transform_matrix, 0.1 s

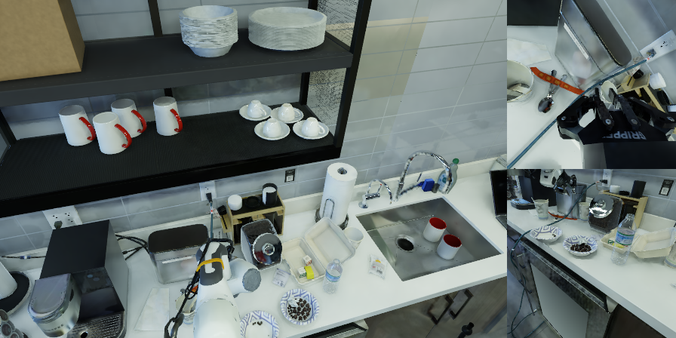R 746 -52 181, 75 22 -63, 61 -61 51, 29. Camera -65 18 1287, 75 -20 -63, -26 -97 0
matrix: 0.268 0.606 0.749 0.746 0.762 -0.609 0.221 -0.052 0.590 0.511 -0.625 0.181; gripper: 0.029

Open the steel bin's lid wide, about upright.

matrix: 0.302 0.569 0.765 0.765 0.738 -0.648 0.191 -0.048 0.604 0.506 -0.615 0.186
